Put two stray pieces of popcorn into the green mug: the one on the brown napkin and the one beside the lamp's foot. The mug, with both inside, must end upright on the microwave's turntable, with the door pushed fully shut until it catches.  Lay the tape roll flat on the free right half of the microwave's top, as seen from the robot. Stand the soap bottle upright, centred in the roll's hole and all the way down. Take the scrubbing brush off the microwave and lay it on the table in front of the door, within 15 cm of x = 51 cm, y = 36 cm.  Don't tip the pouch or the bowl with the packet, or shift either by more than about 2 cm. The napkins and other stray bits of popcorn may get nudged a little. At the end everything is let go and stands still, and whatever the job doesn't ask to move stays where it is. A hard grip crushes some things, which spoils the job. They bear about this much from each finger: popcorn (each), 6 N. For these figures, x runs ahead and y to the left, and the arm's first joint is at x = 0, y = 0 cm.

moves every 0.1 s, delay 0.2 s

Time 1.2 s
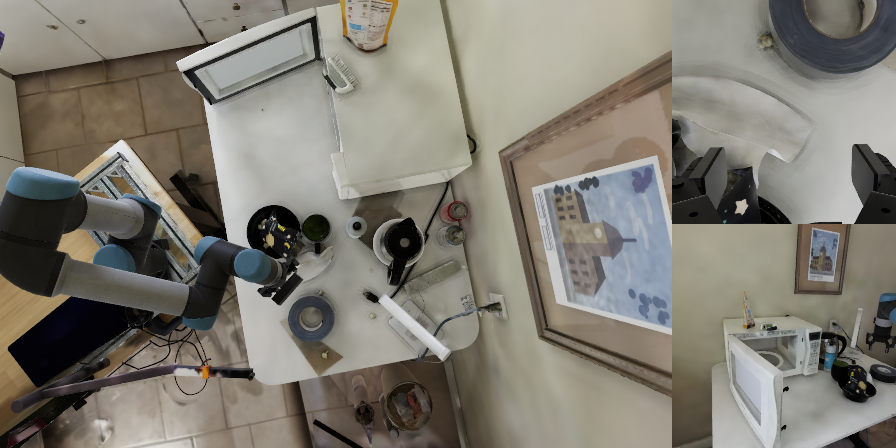C586 R467831230518597482432499426064

R539552463497506496500
R533553465497504497500
R520542474498502499500
R512531482
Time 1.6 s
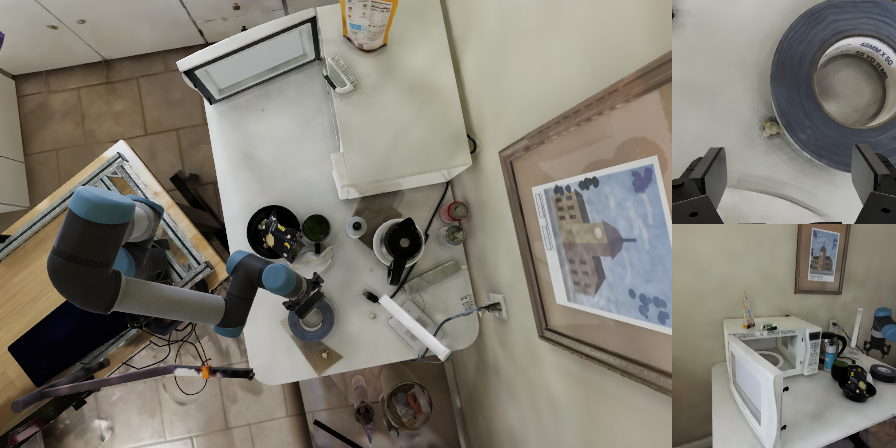C586 R485851215523594476426501432064

R503515492
R501508496
R499502499
R499501499
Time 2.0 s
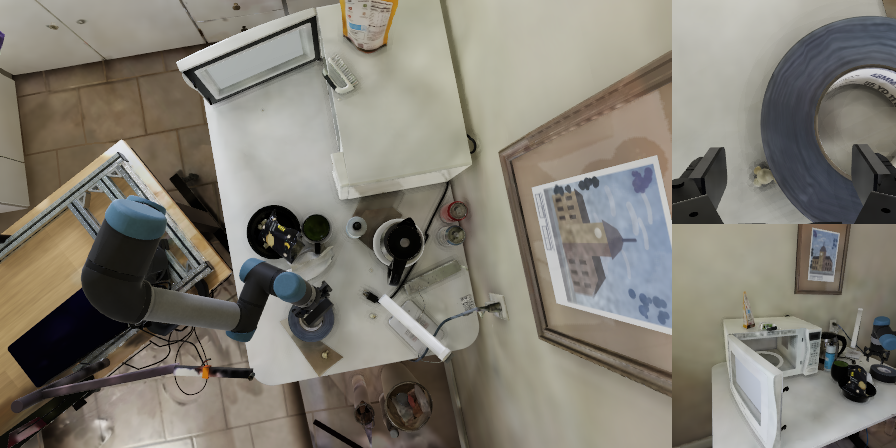C586 R488859210523594474426500433064

R498502500
R498502500
R499502500
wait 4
R501508498
R503516496
R506526494
R508530493
R508530492
